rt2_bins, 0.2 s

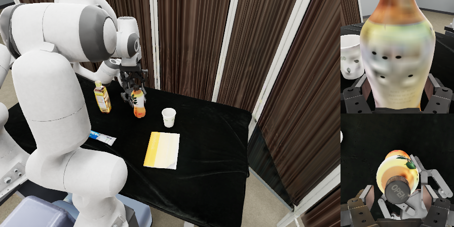R 543 -65 210, 0 0 -100, -40 92 0, 59. L 539 -67 97, -56 -78 -28, -81 59 0, 63. Camera -143 -579 792, 66 31 -68, 42 -91 0

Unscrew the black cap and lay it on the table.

0 128 128 128 128 129 128 76 128 128 128 128 128 128 184
